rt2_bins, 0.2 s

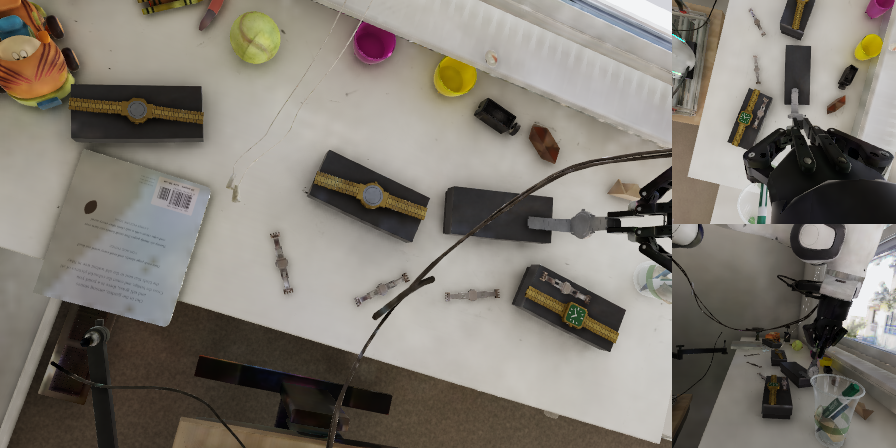R 533 -194 120, -4 29 -96, 99 13 0, 16. Camera 388 282 709, 11 -19 -98, 19 -96 21

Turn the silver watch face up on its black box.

0 126 116 142 104 126 128 255
